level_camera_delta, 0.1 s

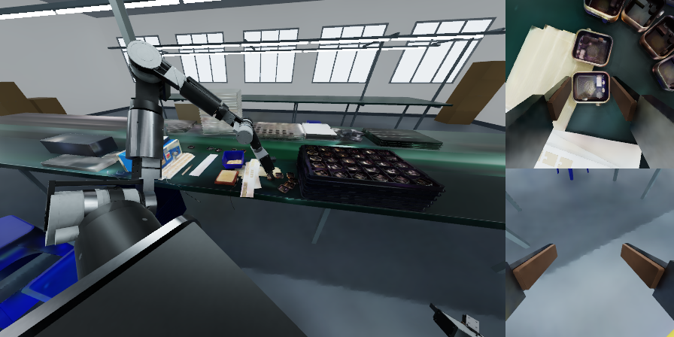R 754 780 147, 46 65 61, 78 2 -62, 74. L 91 418 583, 40 91 12, 28 0 -96, 44. Base. Head 40 33. Camera 437, 0 55 84, 100 0 0

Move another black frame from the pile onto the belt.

R500500500 L499494500500500500487 B500500500 E499500
